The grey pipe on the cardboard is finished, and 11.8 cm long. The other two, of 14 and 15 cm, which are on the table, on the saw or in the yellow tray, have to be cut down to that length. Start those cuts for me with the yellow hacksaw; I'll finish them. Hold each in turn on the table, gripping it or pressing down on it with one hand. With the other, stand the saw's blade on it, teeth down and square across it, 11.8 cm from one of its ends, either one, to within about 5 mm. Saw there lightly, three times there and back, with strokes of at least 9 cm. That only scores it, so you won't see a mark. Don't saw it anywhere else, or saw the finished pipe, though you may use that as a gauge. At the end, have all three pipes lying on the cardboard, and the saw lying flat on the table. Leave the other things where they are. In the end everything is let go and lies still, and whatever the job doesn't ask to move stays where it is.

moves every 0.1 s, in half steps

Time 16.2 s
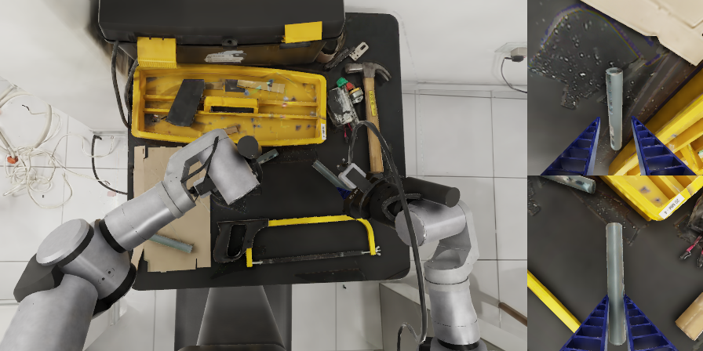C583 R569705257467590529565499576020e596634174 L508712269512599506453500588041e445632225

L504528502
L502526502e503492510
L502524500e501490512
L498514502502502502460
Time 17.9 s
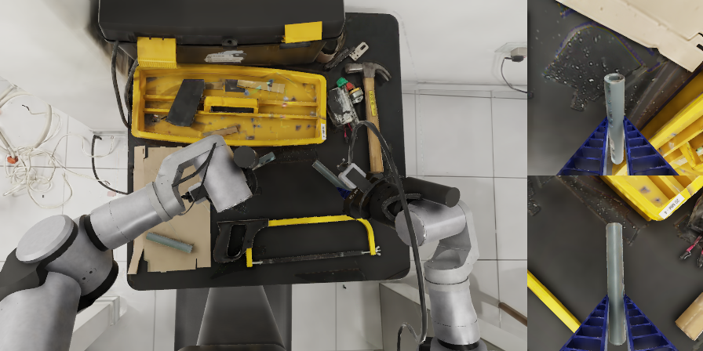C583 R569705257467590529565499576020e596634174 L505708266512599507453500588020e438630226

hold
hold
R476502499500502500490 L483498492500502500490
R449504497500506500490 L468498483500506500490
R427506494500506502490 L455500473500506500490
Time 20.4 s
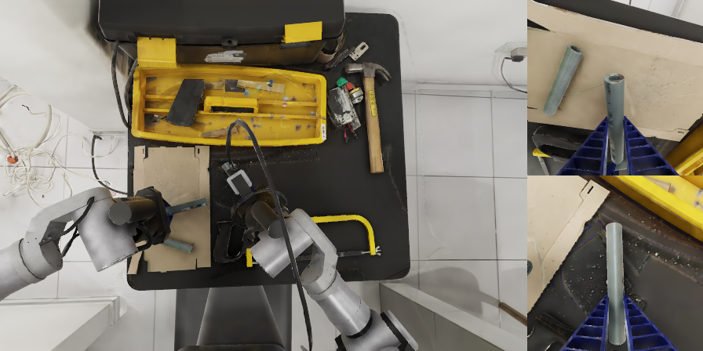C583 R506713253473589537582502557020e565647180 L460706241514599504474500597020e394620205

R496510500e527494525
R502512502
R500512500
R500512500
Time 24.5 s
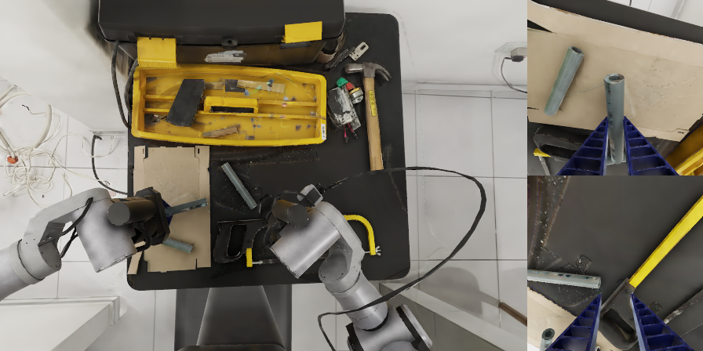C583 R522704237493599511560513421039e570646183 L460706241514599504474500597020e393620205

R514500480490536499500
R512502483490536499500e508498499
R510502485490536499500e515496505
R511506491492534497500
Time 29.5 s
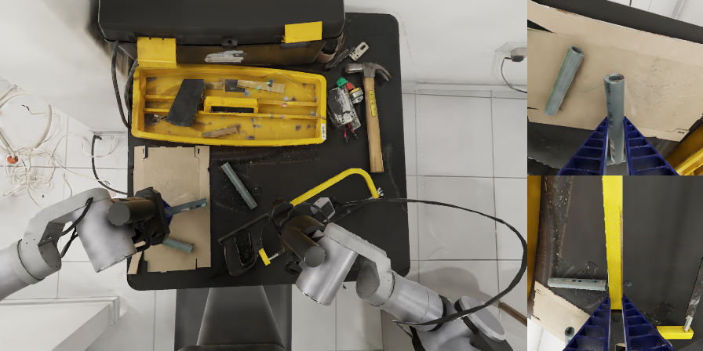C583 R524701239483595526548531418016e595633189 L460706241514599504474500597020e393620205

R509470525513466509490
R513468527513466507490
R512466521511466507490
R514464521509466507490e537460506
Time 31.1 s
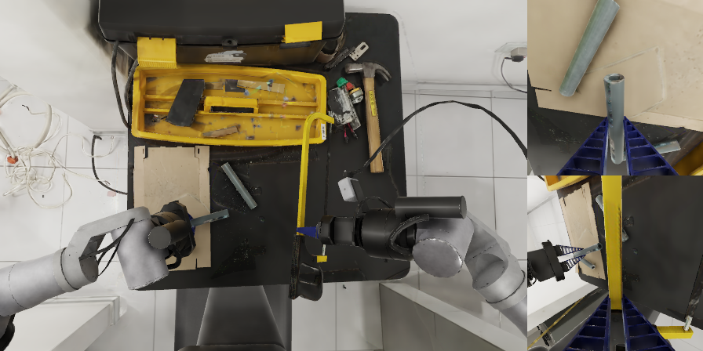C583 R535677231434575504575566494016e620598184 L475709233513599504474500596020e403629205

R514492458502484516490 L565510463
R513494454500486516490 L567510463
R509498475499492510490 L536508480
R509500469499494510490 L536508478
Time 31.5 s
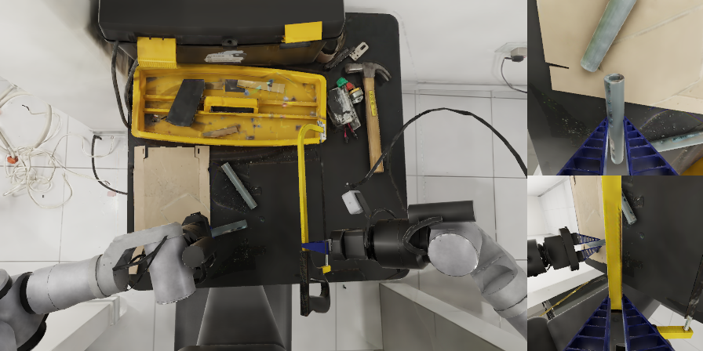C583 R537676223427568498568573501016e620597179 L486711227513599504474499597020e412635205

R507496455500490518490 L549510473
R508500441496488521490 L566510461
R505502469497494510490 L536508480
R504502461497494512490 L536508482
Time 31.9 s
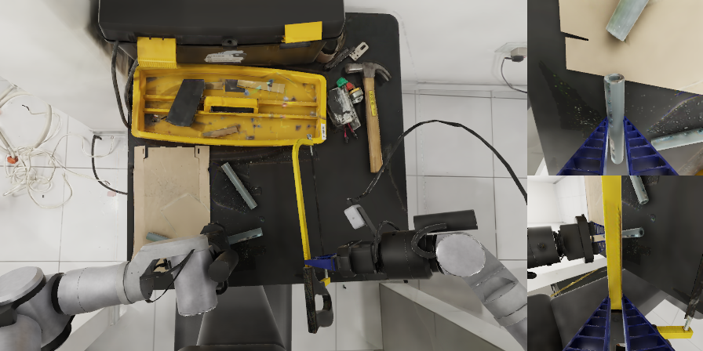C583 R538675214420560492559580505016e620599174 L496712221513599504474500597020e420640205

R504502441498490522490 L548510481
R506506437494490521490e488528461 L554510474
R506506441494492521490e484530463 L539510492
R506506437497494524490 L536508502
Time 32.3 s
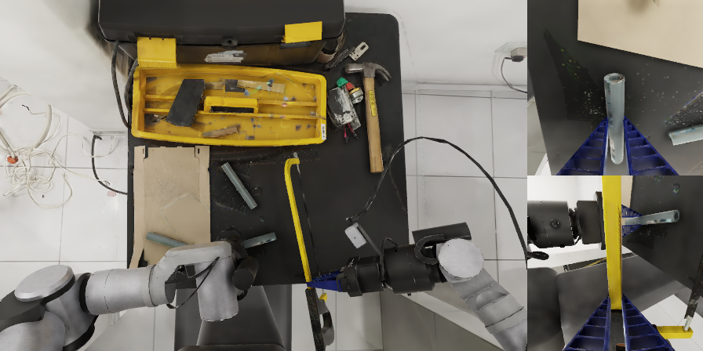C583 R539676203414548485547588508016e618603168 L505714218513599504475500597020e428642204

R505508433494494523490 L535506506
R503510433492494523490 L531506507
R501510432493494525490 L529506509
R501512432492496523490 L529506509
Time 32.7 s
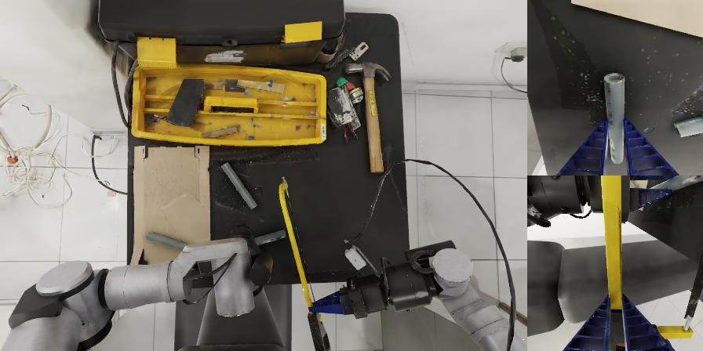C583 R540678187407530478529595507016e614610163 L512715220513599504474500597020e435643206

R502510438492498521490 L521506506
R500508444494498519490 L513506505
R499508452494498517490 L508506503
R500506462495498513490e478528486 L506504503e504492518
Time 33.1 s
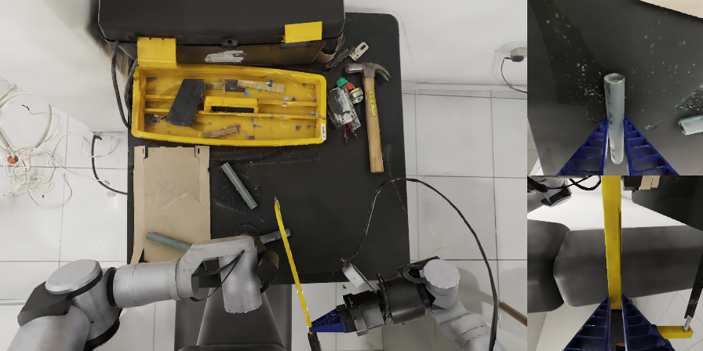C583 R540680176405517475517598504016e610615160 L515716220513599503474500597020e438643206

R501504472497498510490e481522488 L506502501e502492520
R502502478497500508490 L502504504
R500504480497500506490 L500504500
R498502482499498506490 L500504500
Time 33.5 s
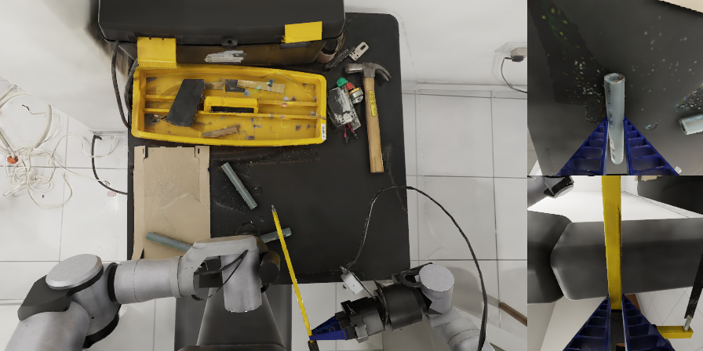C583 R540681172404512474512599503016e607619159 L515717221513599504474500597020e439642209

R499500486499498506490
R501500488 L500504500
R501500486498500504490 L500506500e499492514
R501500486499500506490 L498506500e500492516
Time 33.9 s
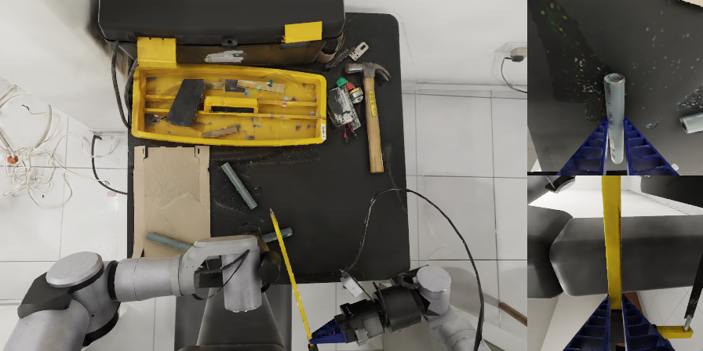C583 R541681170404509474509600503016e606620159 L516717221514599504474500597020e439642210

R499500488 L494506499
R499500494 L494506499
R500498496 L494506499
R498498496 L494506499
R498498496 L494506499
L494506499
L494506499
L494506499
L494506499
L494506499
L494506499
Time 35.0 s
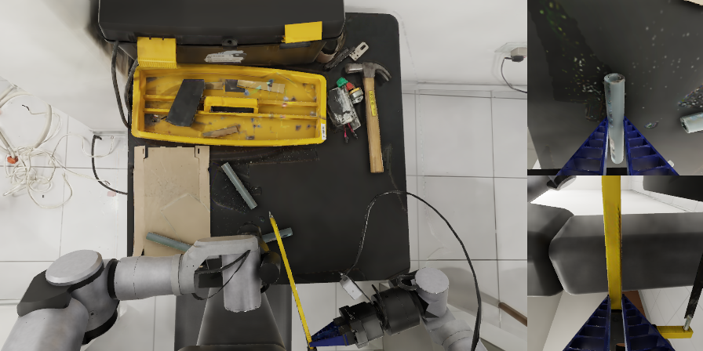C583 R540681168404508474507600502016e606621158 L516717221514599504474500597020e439641210

L494506499
L494506499
L494506499
R504508500 L494506499
R506514499500502498490 L494506499
R506518501 L494506499
R506516503500502496490 L494506499
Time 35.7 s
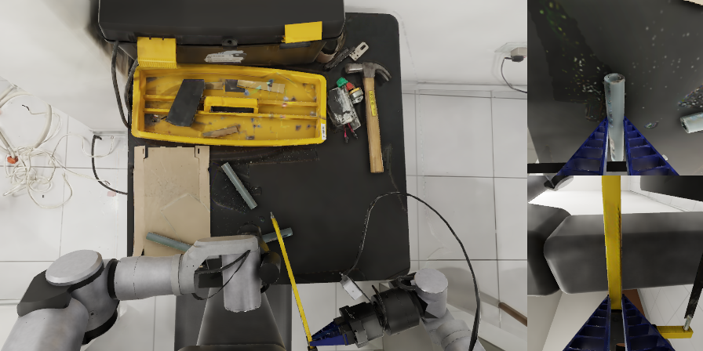C583 R541684168404508474508600502016e605622159 L516717221514599504474500597020e439641210

R504512504 L494506499
R504512502 L494506499
R502514502500502498490 L494506499
R502508502 L494506499
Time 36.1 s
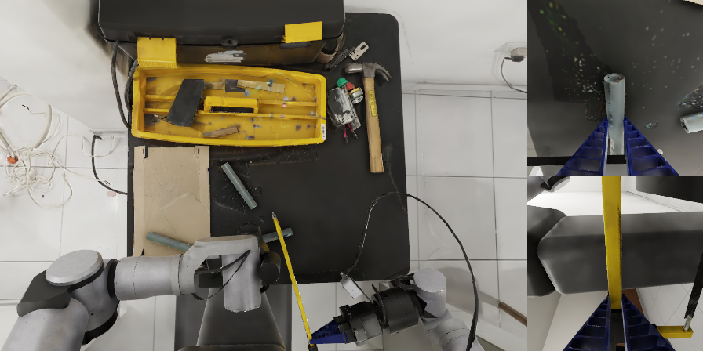C583 R542686168404509475509600501016e604623159 L516717221514599504474500597020e439641210

R502508502 L494506499
R502510502498500500490 L494506499
R500508502 L494506499
R500504502 L494506499
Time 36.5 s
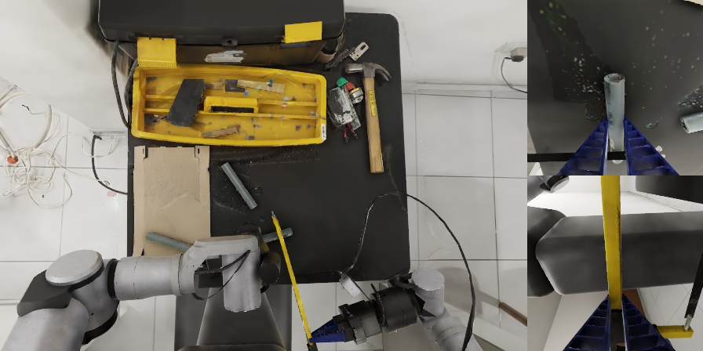C583 R541687168404508475508600501016e604624160 L516717221514599504474500597020e439641210

L494506499
L494506499
L494506499
L494506499
L494506499
L494506499
L494506499
L494506499
L494506499
L494506499
L494506499
R502496500500502498490 L494506499
R504492502 L494506499
R502498500 L494506499
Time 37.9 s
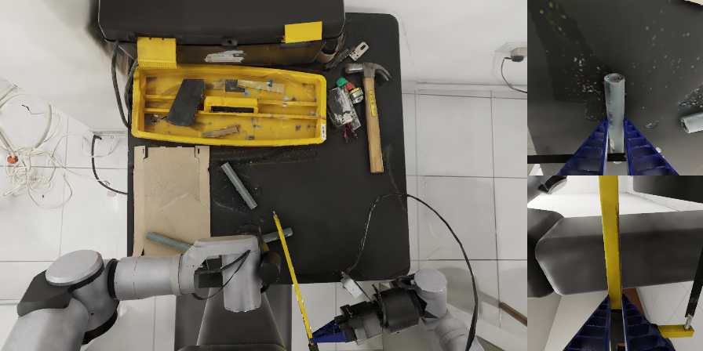C583 R542687168404510476510599500016e604623160 L516717221514599504475500597020e439641210

R500504502498502500490 L494506499
R498504502 L494506499
L494506499
L494506499
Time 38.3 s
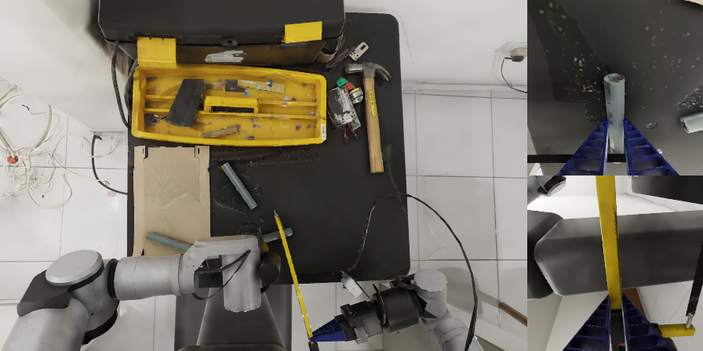C583 R542687168403510476511599499016e604624160 L516717221514599504475500597020e439641210

L494506499
L494506499
L494506499
L494506499
L494506499
L494506499
L494506499
L494506499
L494506499
L494506499
R496498519498500498490 L494506499
R490498537496500496490 L494506499
R486500558 L494506499
R483502568 L494506499
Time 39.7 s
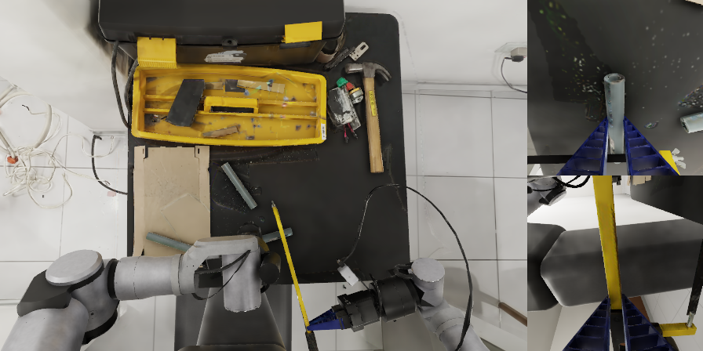C583 R540687177404511476512599496016e604625164 L516717221514599504475500597020e439641210

R481502572500500500490 L494506499
R489502547 L494506499
R489502547 L494506499
R486500558 L494506499
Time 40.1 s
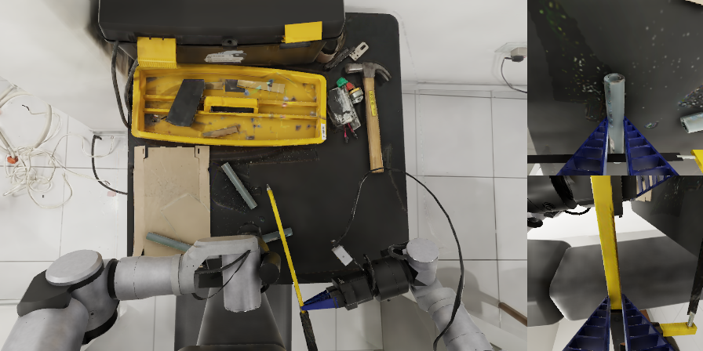C583 R537687188404510476512599496016e602628171 L516717221514599504475500597020e439641210

R482502574500502498490 L494506499
R489502547 L494506499
R492502537 L494506499
R490502539498500498490e496502541 L494506499
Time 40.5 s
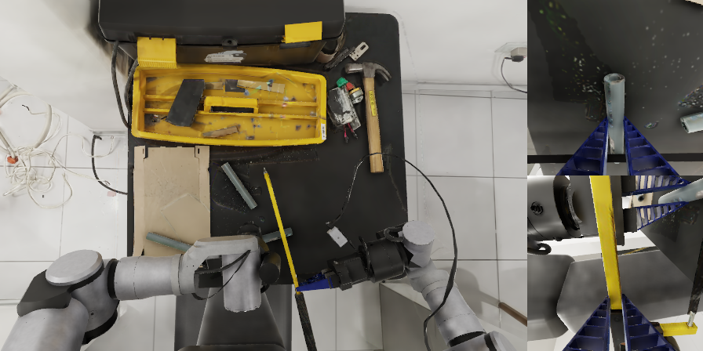C583 R535687197403510476512599495016e600630177 L516717221514599504475500597020e439641210

R497502512e506494519 L494506499
R511502471498500498490 L494506499
R518502440 L494506499
R519502434 L494506499
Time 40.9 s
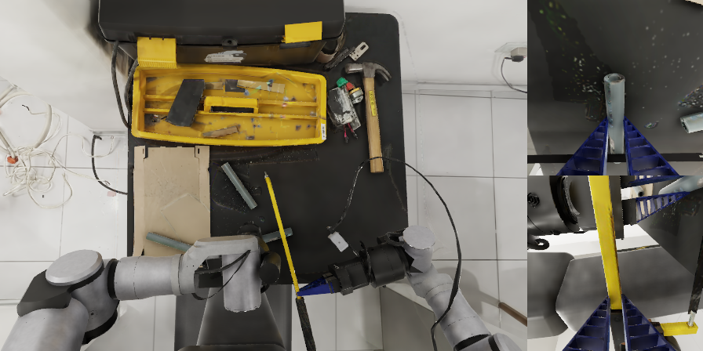C583 R536687192403510476512599494016e602628175 L516717221514599504475500597020e439641210

R521502429498500498490 L494506499
R515502454 L494506499
R514502456 L494506499
R515502452 L494506499
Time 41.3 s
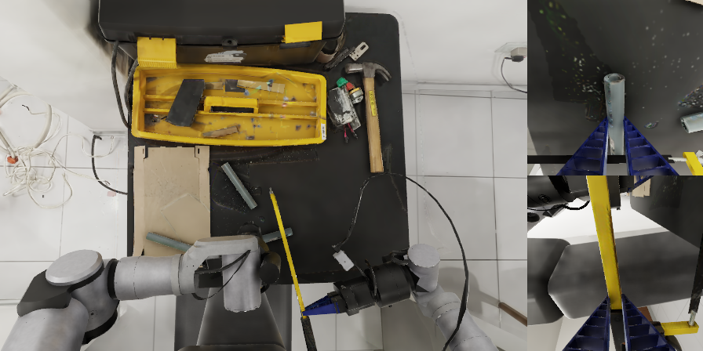C583 R538687181403510476512599493016e604626169 L516717221514599504475500597020e439641210

R515502450 L494506499
R512502463 L494506499
R511502469498500498490 L494506499
R508500479 L494506499
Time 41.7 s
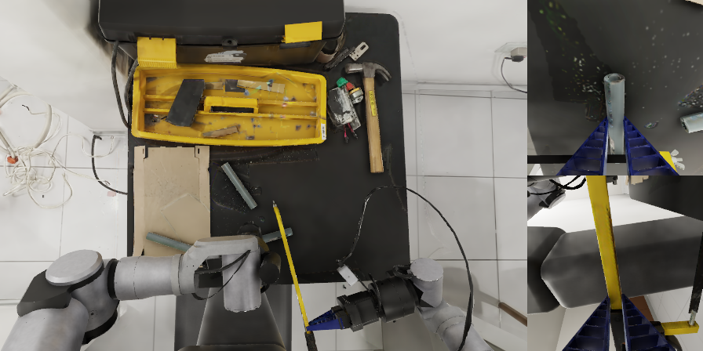C583 R540687174403510476512599492016e605624164 L516717221514599504475500597020e439641210

R506500481 L494506499
R506502483 L494506499
R507502485 L494506499
R507502487 L494506499
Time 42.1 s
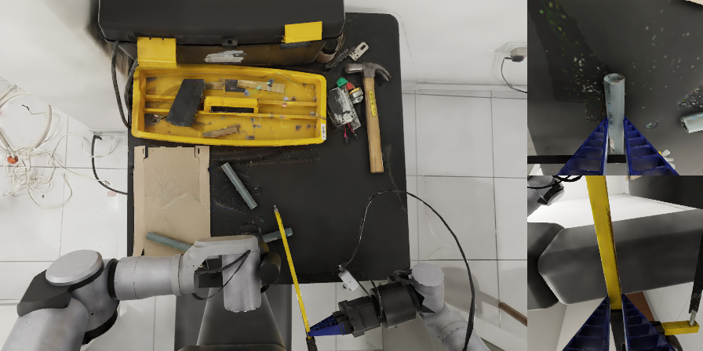C583 R541687171403510476512599492016e605623163 L516717221514599504475500597020e439641210

R507502485 L494506499
R507502485 L494506499
R507502487 L494506499
R505502491 L494506499
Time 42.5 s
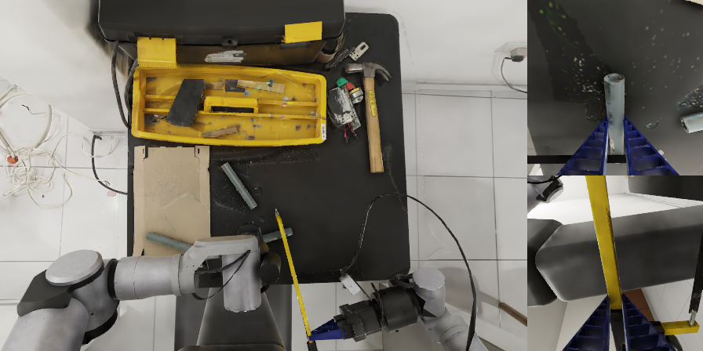C583 R541687169403510476512599492016e605622162 L516717221514599504475500597020e439641210

R505500493 L494506499
R504500496 L494506499
R504502498 L494506499
L494506499
L494506499
L494506499
L494506499
L494506499
L494506499
L494506499
L494506499
L494506499
L494506499
R496498519496498500490 L494506499
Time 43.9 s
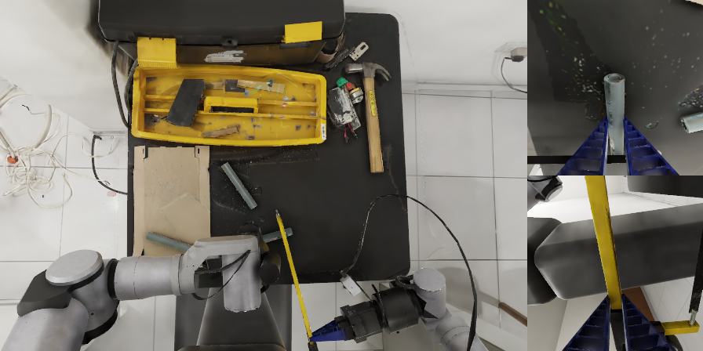C583 R542687169404510476513599491016e605623162 L516717221514599504475500597020e439641210

R490498537494496503490 L494506499
R482500558 L494506499
R479500567 L494506499
R477498573 L494506499
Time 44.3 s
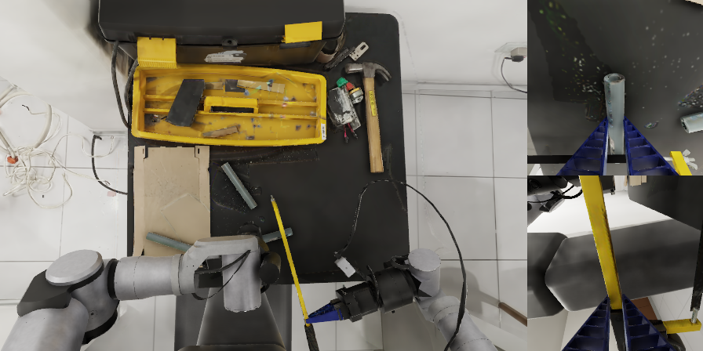C583 R539687180404510474513599489017e604626169 L516717221514599504475500597020e439641210

R483498548 L494506499
R485498548 L494506499
R482498558498500500490 L494506499
R476498575 L494506499
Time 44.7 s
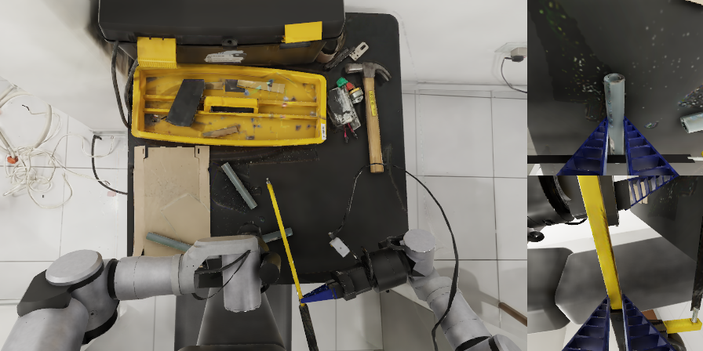C583 R537687192404510474513599489017e601629176 L516717221514599504475500597020e439641210

R483498548 L494506499
R486498538498500502490 L494506499
R486498540 L494506499
R493498513e504496518 L494506499
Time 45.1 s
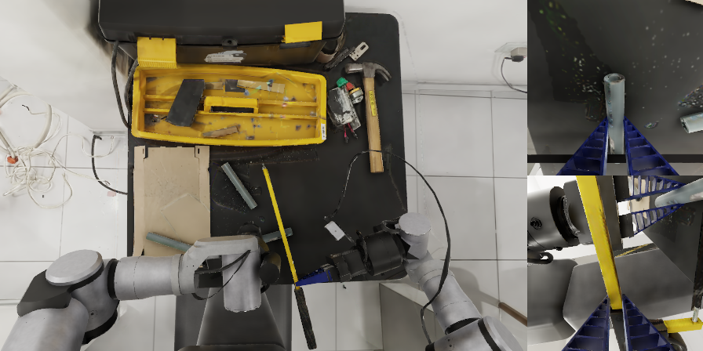C583 R534687200404509474512599488017e599630182 L516717221514599504475500597020e439641210

R505498471498500500490e517486488 L494506499
R513500436 L494506499
R513498432 L494506499
R517498428498500500490 L494506499
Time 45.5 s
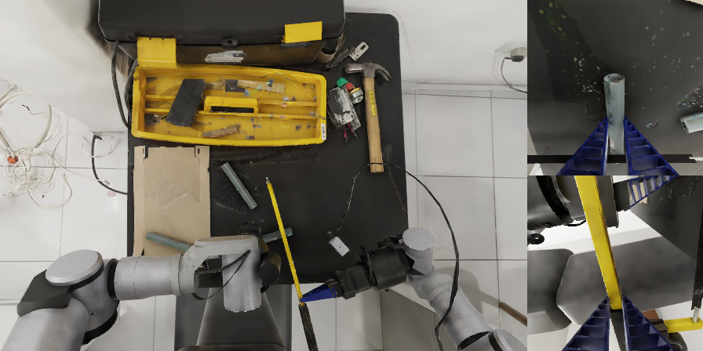C583 R537687188404509474513598487017e603627177 L516717221514599504475500597020e439641210

R509498455 L494506499
R508498457 L494506499
R509498453 L494506499
R511498449 L494506499
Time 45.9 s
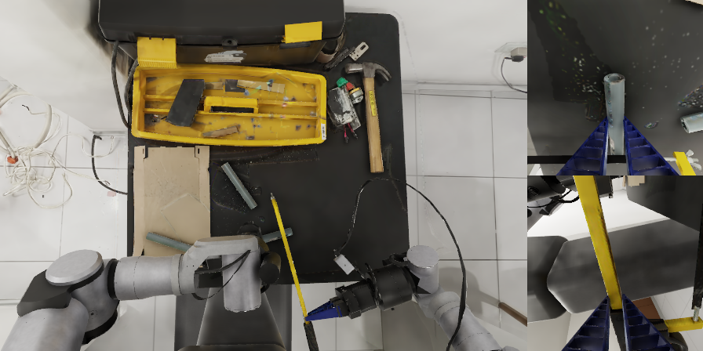C583 R540687179404509474513598486017e605625171 L516717221514599504475500597020e439641210

R506498461498500502490 L494506499
R505498469 L494506499
R502498480 L494506499
R502498482 L494506499
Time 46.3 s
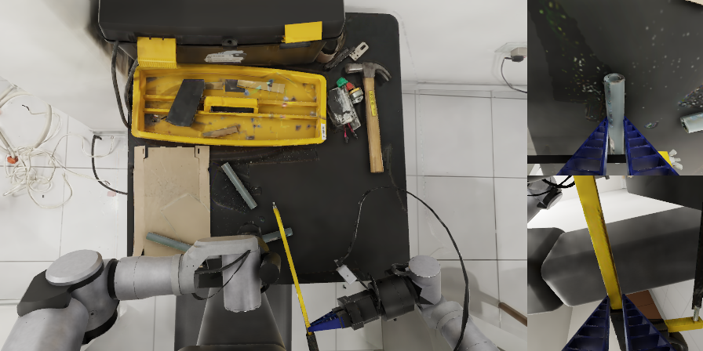C583 R541687173404509474513598486017e605624168 L516717221514599504475500597020e439641210

R502498482 L494506499
R502498484 L494506499
R501498486498500500490 L494506499
R501498486 L494506499
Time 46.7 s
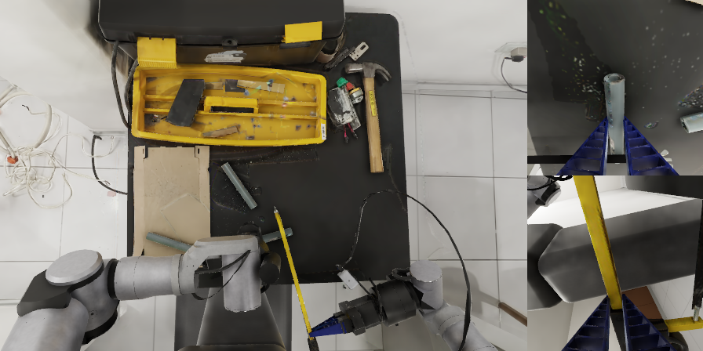C583 R542687170404509474513598485017e606623166 L516717221514599504475500597020e439641210

R501498486 L494506499
R501498486 L494506499
R499498490 L494506499
R500498496 L494506499
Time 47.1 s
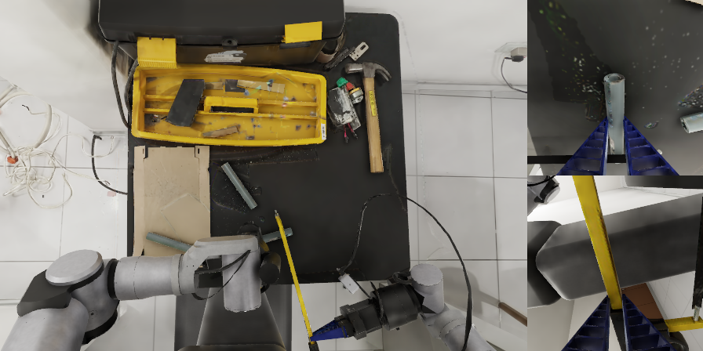C583 R542687169404509474513598485017e606623166 L516717221514599504475500597020e439641210

L494506499
L494506499
L494506499
L494506499
L494506499
L494506499
L494506499
L494506499
L494506499
L494506499
L494506499
L494506499
R492500519498500500490 L494506499
R486500538494498501490 L494506499
R482502560 L494506499
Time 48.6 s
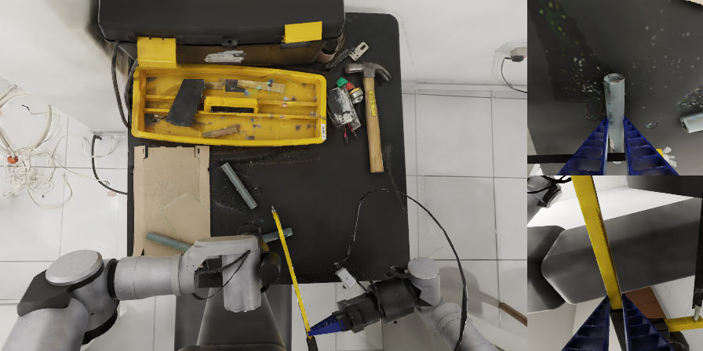C583 R541686172404507473512598483017e605624168 L516717221514599504475500597020e439641210

R483504568 L494506499
R481504572 L494506499
R487502548 L494506499
R487502550 L494506499
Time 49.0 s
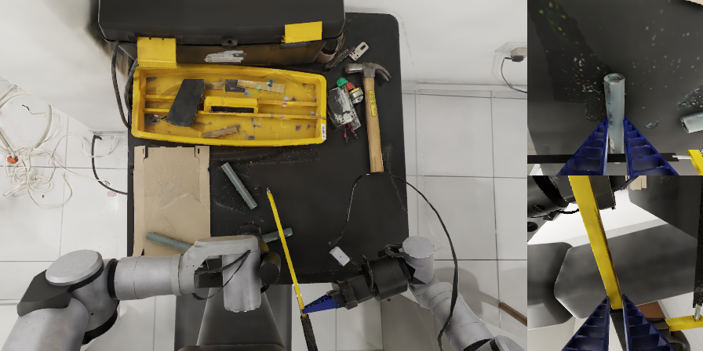C583 R538687185404507472513598482017e603627176 L516717221514599504475500597020e439641210

R484502562498500498490 L494506499
R480502577 L494506499
R487502550 L494506499
R490502539 L494506499
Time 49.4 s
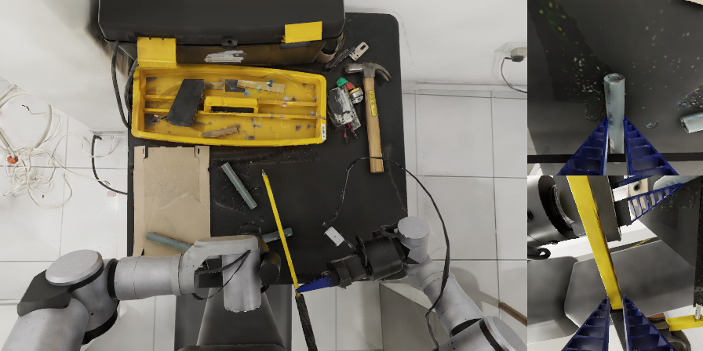C583 R535687196404508472513597482018e600630183 L516717221514599504475500597020e439641210

R488502541496500498490 L494506499
R495502513 L494506499
R507502473e517488488 L494506499
R516502442e525480469 L494506499
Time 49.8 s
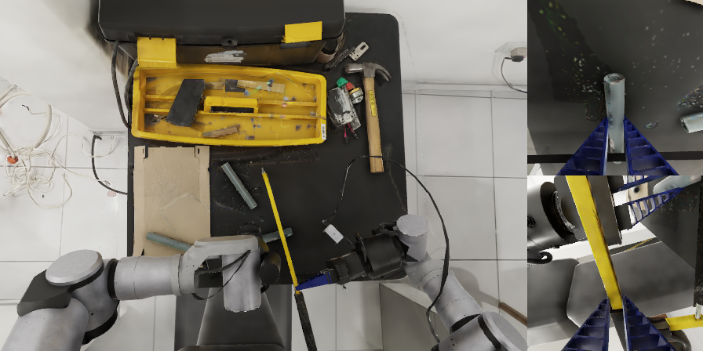C583 R535687195404508472513597481018e601629183 L516717221514599504475500597020e439641210

R517502434496500498490 L494506499
R517502428 L494506499
R511502455 L494506499
R513502454 L494506499
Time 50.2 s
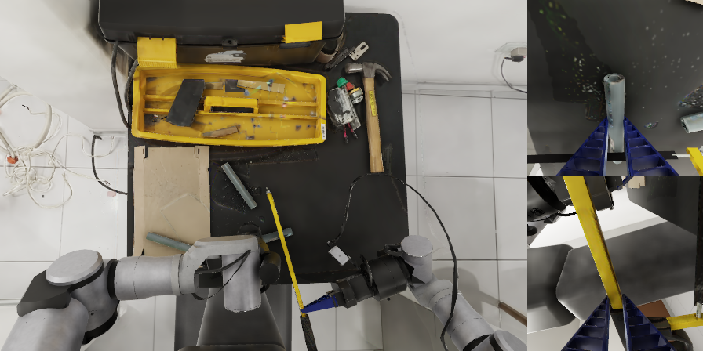C583 R538687183404507472513597479018e604626176 L516717221514599504475500597020e439641210

R516502444 L494506499
R517502436 L494506499
R511502455 L494506499
R510502465498500498490 L494506499
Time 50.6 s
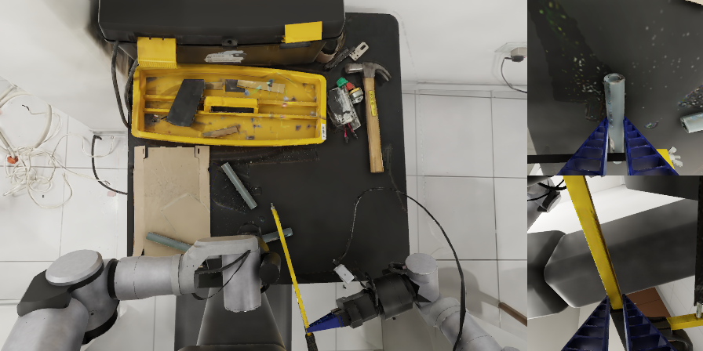C583 R541687173404507472513597479018e606624170 L516717221514599504475500597020e439641210

R509502469 L494506499
R509502469 L494506499
R504492483 L494506499
R502482496 L494506499
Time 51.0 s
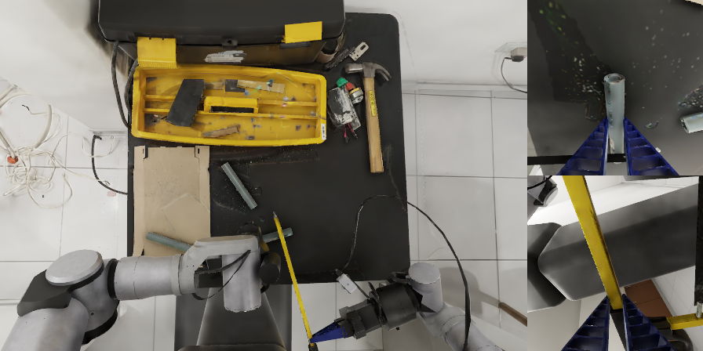C583 R542685168404507472514597478018e607622168 L516717221514599504475500597020e439641210

R500476502 L494506499
R500476502 L494506499
R500486502 L494506499
L494506499
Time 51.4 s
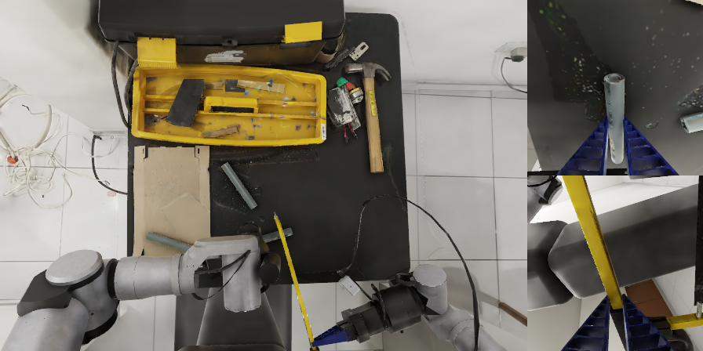C583 R542681168404507472514597478018e610618166 L516717221514599504475500597020e439641210

L494506499
L494506499
L494506499
L494506499
L494506499
L494506499
L494506499
L494506499
L494506499
L494506499
L494506499
L477498494
L463492492
L446488487
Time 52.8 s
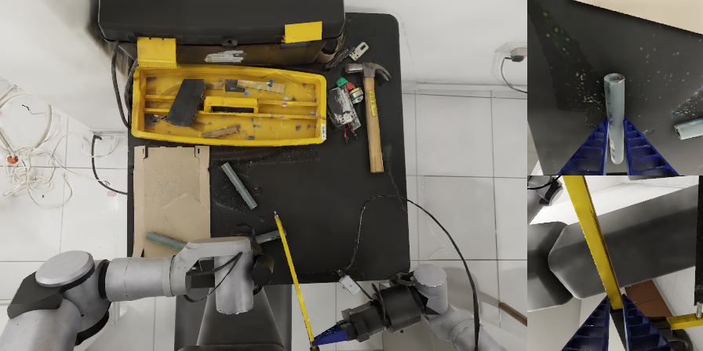C583 R542682168404508472514597478018e610618166 L511716220513599504474499597020e434641210

L438484486500504500490
L457492490
L463492510500508500490
L451492527500514498490
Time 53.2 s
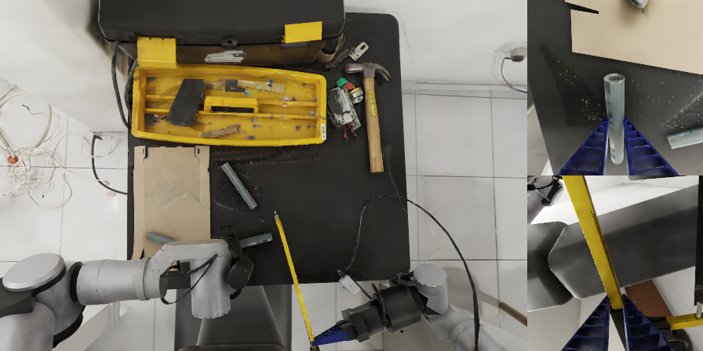C583 R542682168404508472514597478018e610618166 L502714219513599503478500598020e425639210

L442492542502514500490
L448490544502516500490
L448492546502518500490
L445492552502518500490
